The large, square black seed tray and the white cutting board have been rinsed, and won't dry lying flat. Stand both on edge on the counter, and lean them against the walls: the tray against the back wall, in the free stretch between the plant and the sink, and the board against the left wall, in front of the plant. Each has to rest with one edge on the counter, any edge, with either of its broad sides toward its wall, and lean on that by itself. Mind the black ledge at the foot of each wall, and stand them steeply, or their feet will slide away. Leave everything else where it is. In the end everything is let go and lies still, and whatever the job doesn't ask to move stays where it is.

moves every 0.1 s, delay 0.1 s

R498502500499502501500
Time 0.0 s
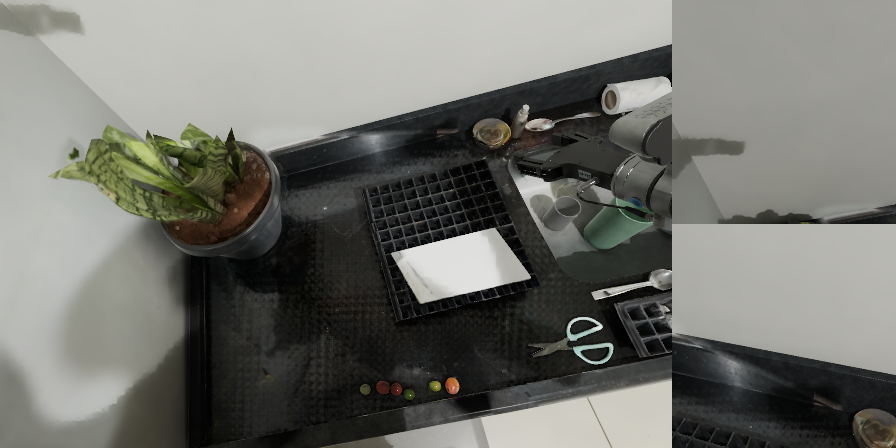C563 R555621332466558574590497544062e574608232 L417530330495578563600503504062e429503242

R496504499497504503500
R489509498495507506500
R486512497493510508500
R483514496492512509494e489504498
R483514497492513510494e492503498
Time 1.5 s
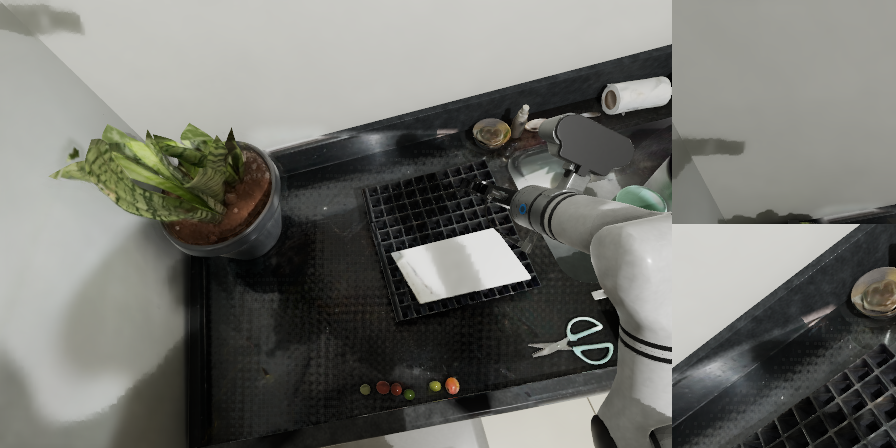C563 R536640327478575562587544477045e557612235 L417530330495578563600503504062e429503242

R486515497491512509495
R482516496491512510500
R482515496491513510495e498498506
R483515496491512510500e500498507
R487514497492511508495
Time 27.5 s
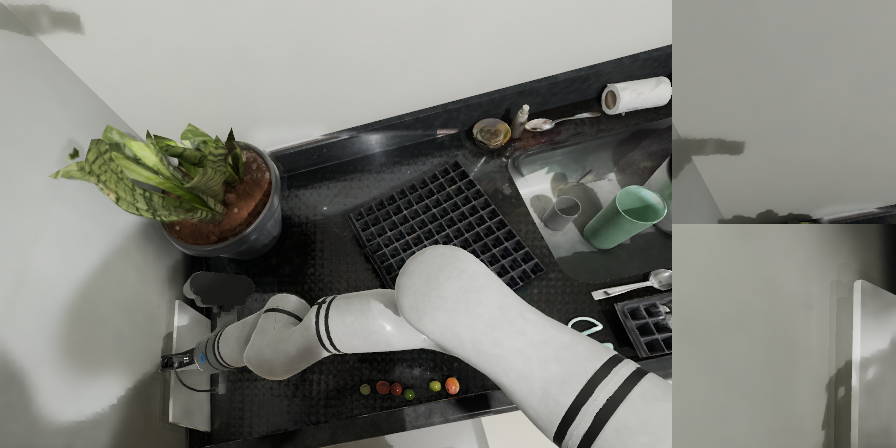C563 R398652256421561491560579512025e511576262 L417530330495578563600503504062e429503242

R499501501499501503500
R500501501
hold
hold
hold
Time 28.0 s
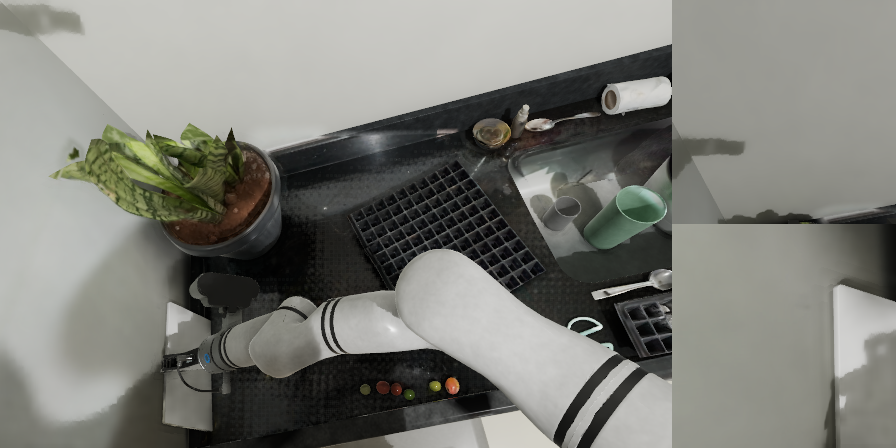C563 R398652256419558491557581511025e512577262 L417530330495578563600503504062e429503242

hold
hold
hold
R504498500
R507496501
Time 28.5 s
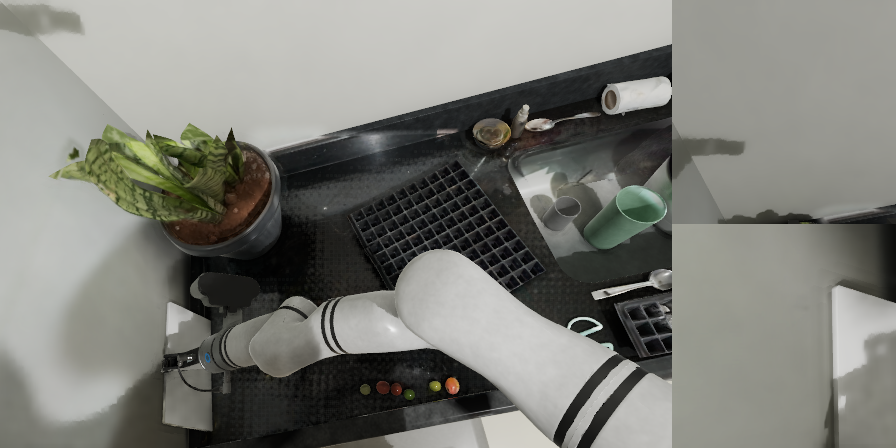C563 R398653256419558491558581510025e512576263 L417530330495578563600503504062e429503242

R514490504500500500500
R521486506499501499500
R528488511498503498500
R531492516496505497500
R527496514496505497500
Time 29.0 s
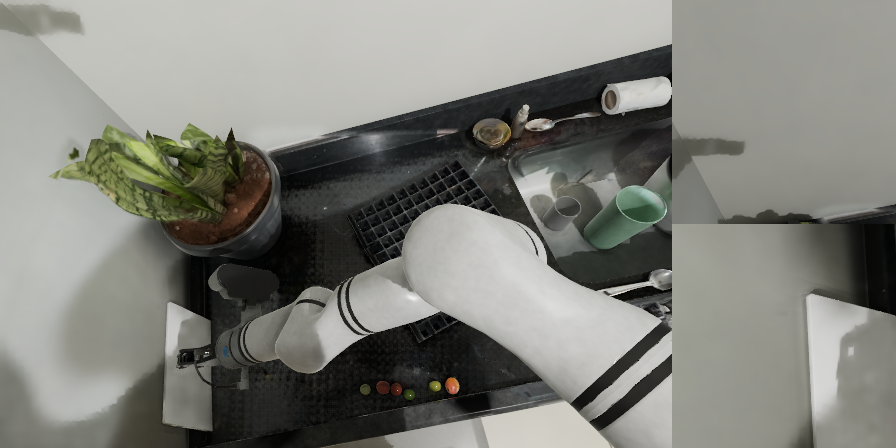C563 R409649258421560491560580506025e516565270 L417530330495578563600503504062e429503242

R527498514496506497500
R531501514494507496500
R535503517492510495500
R525503511495507496500
R525503510494508495506
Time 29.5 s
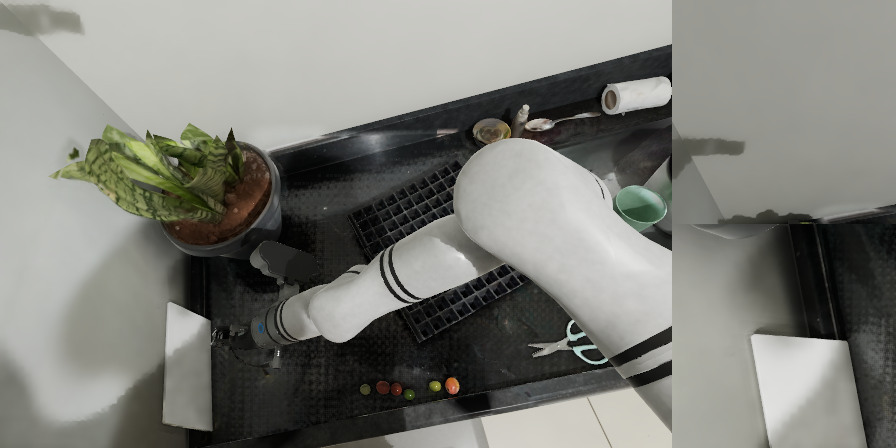C563 R423649265424565493565576495025e525558277 L417530330495578563600503504062e429503242

R530503511492509495506
R535502516491510495500
R524501512494507497500
R524501511493508497500
R530503510493507496500
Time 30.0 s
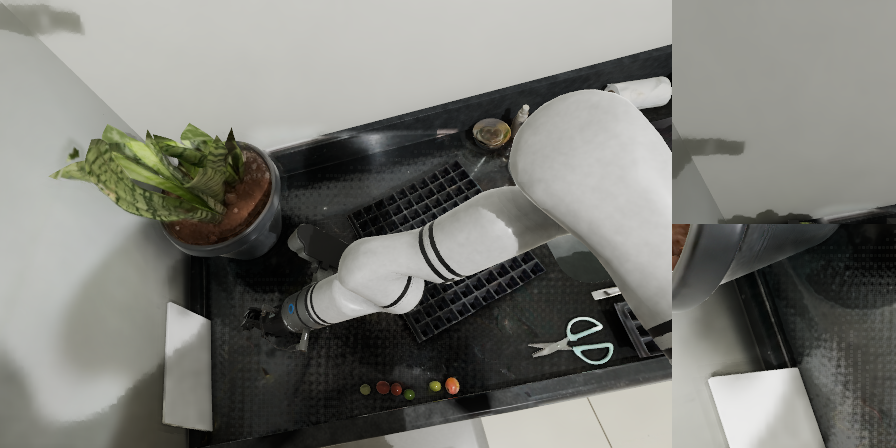C563 R436650271429570495569569480030e534555281 L417530330495578563600503504062e429503242

R535504515492509495500
R524502512494507496500
R524502511493507496500
R530502511492507495500
R536503515491509495500
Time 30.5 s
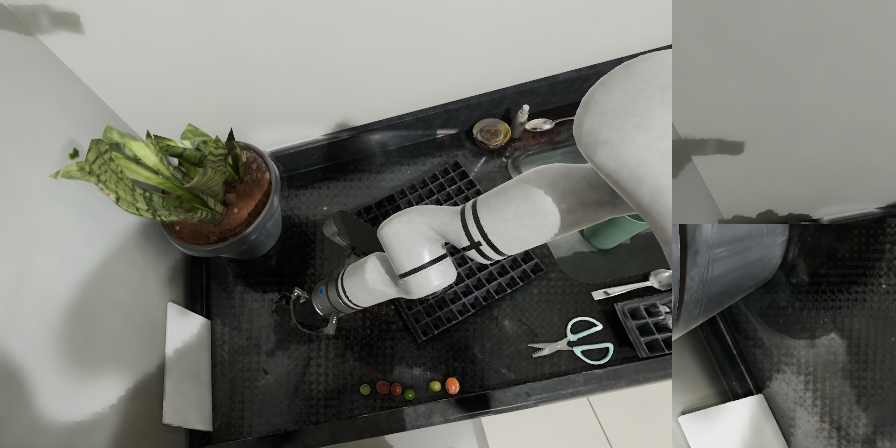C563 R450652277434575496572562467030e544553283 L417530330495578563600503504062e429503242

R524502510492507497500
R525503510492508497505e535521496
R532504512492509496505e536519494
R539507514493508494500
R526504508494506496500
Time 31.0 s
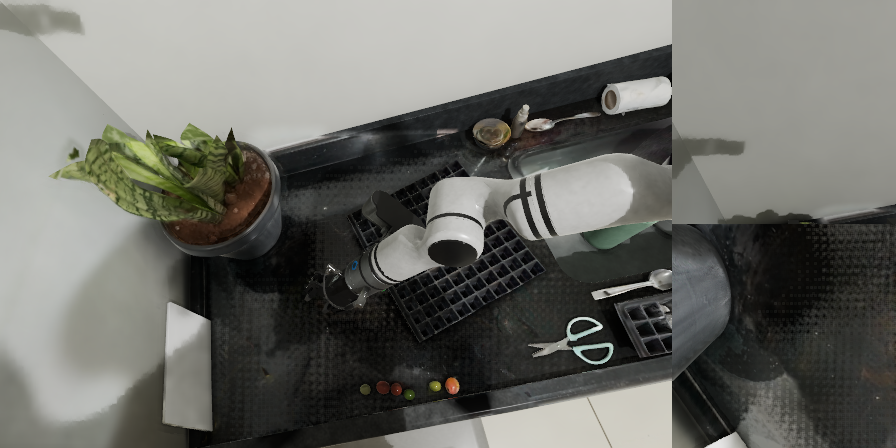C563 R464653283439579495571552452034e559558282 L417530330495578563600503504062e429503242

R524502510495506497500
R530502512494507496500e522509493
R536504515493509495500e524509492
R526504509495506496500
R525503508495506496500
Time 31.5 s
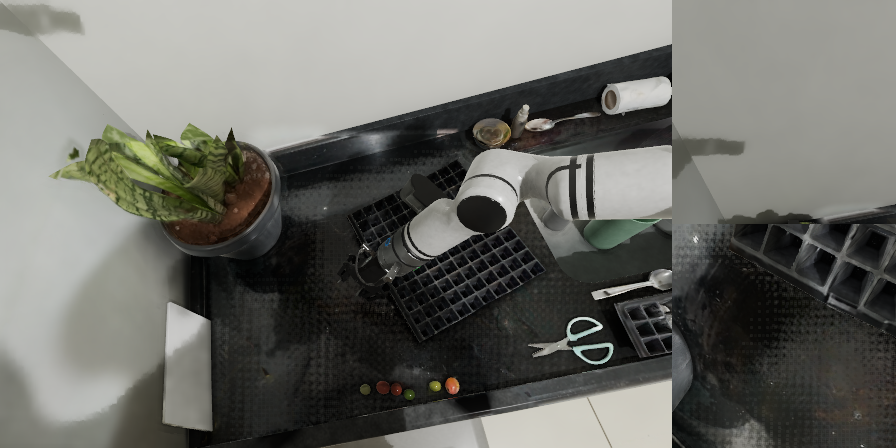C563 R478655289445583494569541440034e569560280 L417530330495578563600503504062e429503242

R528501511494507497500
R536504514493508495500
R525503509495506497500
R523501509495506497506
R529502511493507496506
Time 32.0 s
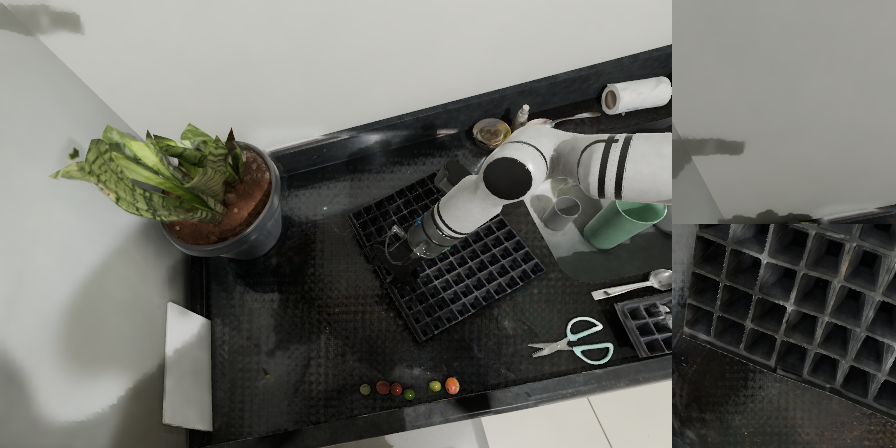C563 R491656295450586492564530430036e574560278 L417530330495578563600503504062e429503242

R535503515493508495500e509506495
R523502509495505497500e507506496
R523503506495505497500
R527502508494507497500
R534503513493508496500
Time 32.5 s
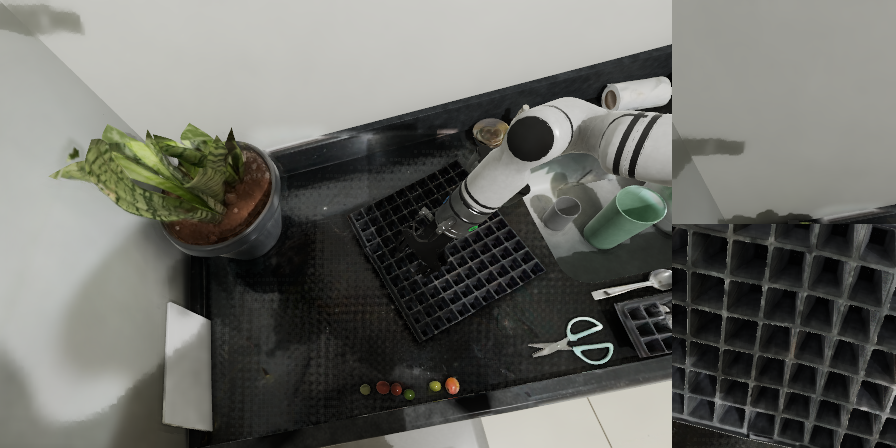C563 R505657301456589488558518421040e576561277 L417530330495578563600503504062e429503242

R523502509495505497500
R518501507496505498500
R517500506496504498500
R519501508496505498500
R513500506496504499500
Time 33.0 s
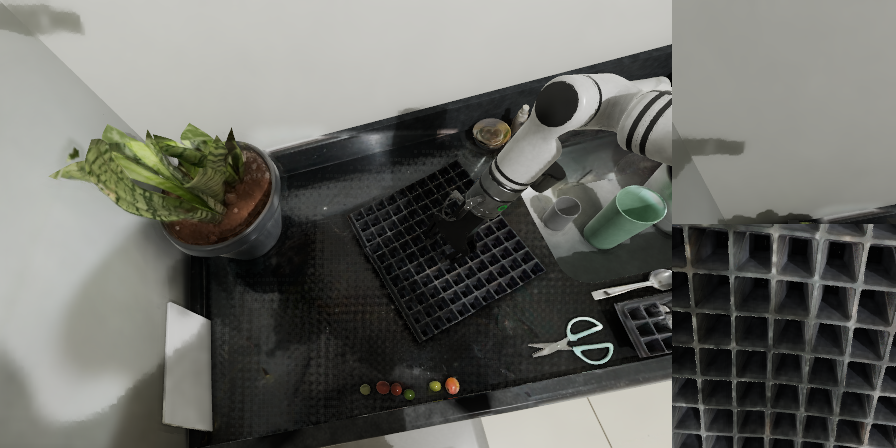C563 R519658306461591485550507414040e575561277 L417530330495578563600503504062e429503242

R510500504497503499500
R506499503
R505499503499501500500
R504500503498502500500
R504500503
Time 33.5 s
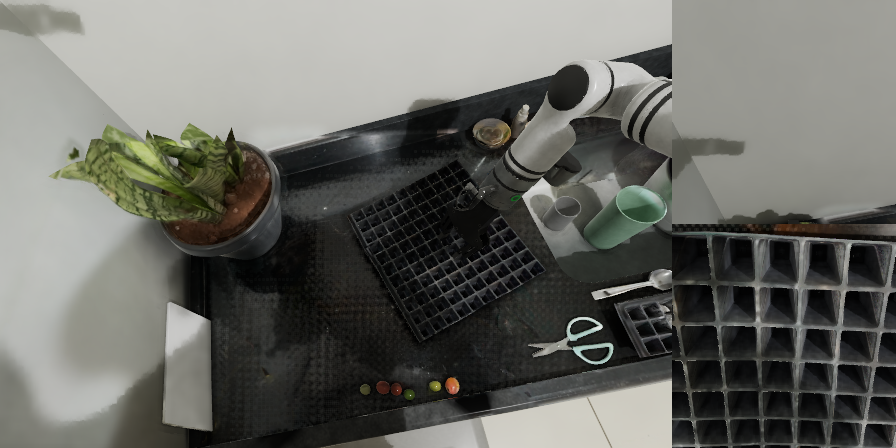C563 R524659309463591483546502411040e573562278 L417530330495578563600503504062e429503242

R503499502499501500500
R504499502499501499500
R502499502
Re497505500
Re499505499
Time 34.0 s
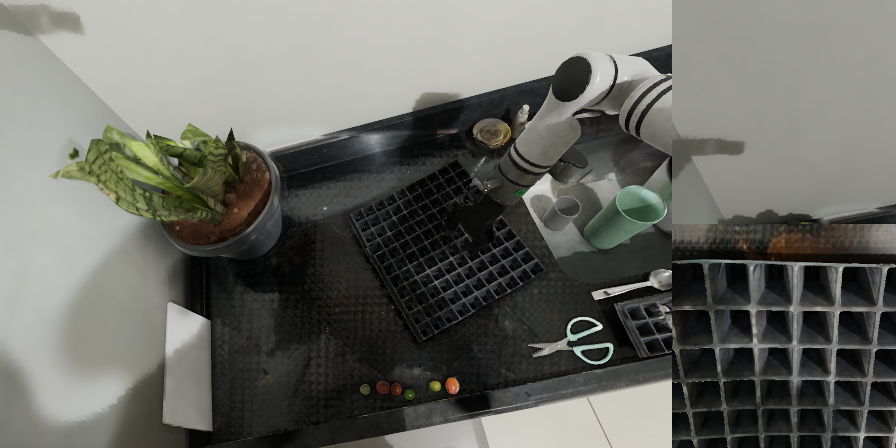C563 R527659310464592482545500411040e572563278 L417530330495578563600503504062e429503242

R499501498
R500501498
hold
hold
hold
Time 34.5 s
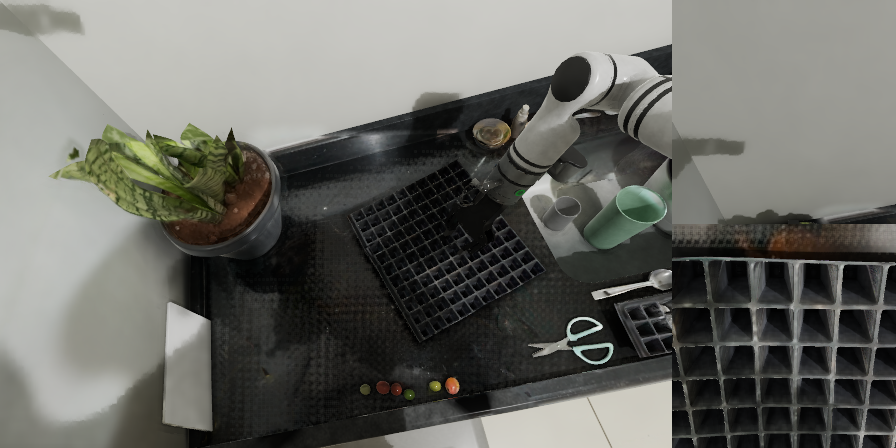C563 R527659310464592482545500411040e572564278 L417530330495578563600503504062e429503242

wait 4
R499502500
R498503499
R497505498499501500505
R496506498499501500505
R497505498
R497505498
R497506497
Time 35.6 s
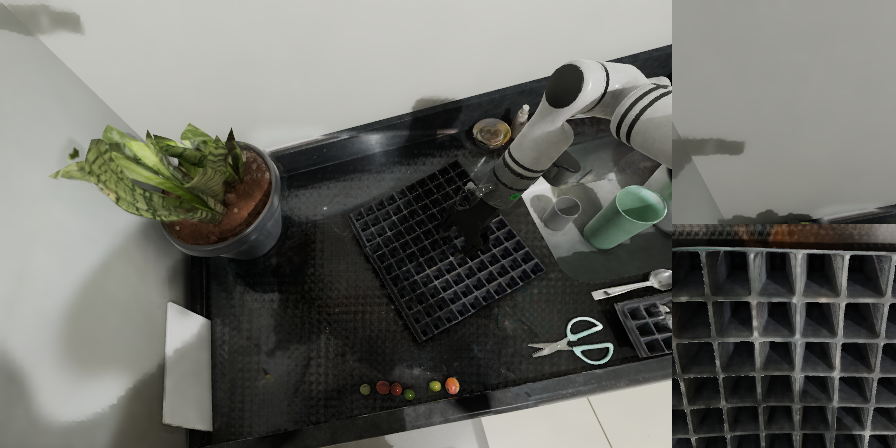C563 R525661309463591482545500410044e571565278 L417530330495578563600503504062e429503242

R497506497
R497506497
R497507498
R498506498
R498506498
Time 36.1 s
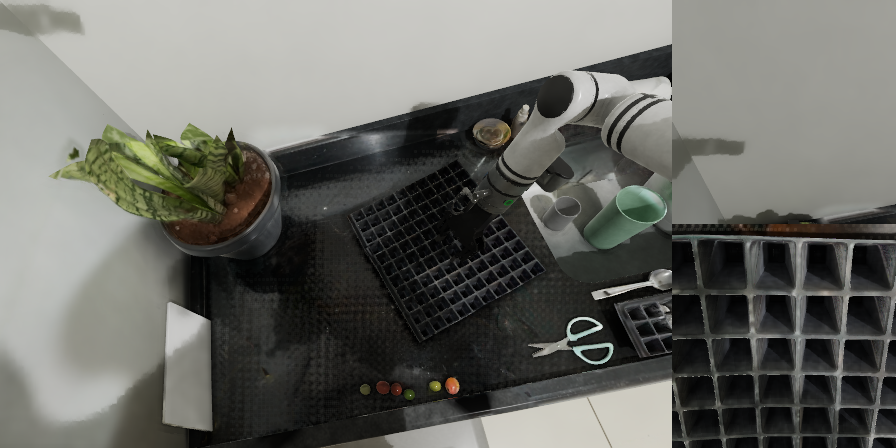C563 R523663309463591482545500411044e570567278 L417530330495578563600503504062e429503242

R498507498
R498505498
R499505498
R500507499
R500508499
